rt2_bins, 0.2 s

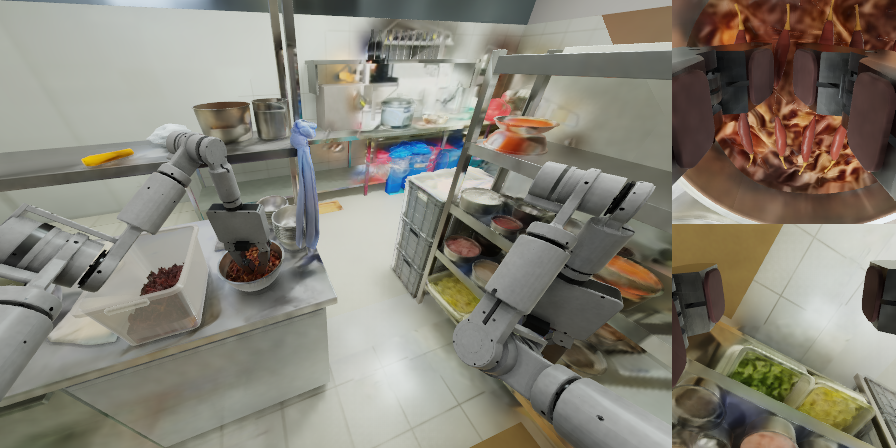R 360 -452 60, 1 -1 -100, 66 75 0, 101. L 636 293 69, 9 -1 -100, 6 100 0, 25. Base. Camera 54 -1 683, 82 1 -58, 0 -100 -1

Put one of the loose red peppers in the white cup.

0 128 128 128 128 128 128 0 128 128 128 128 128 128 200 128 128 128
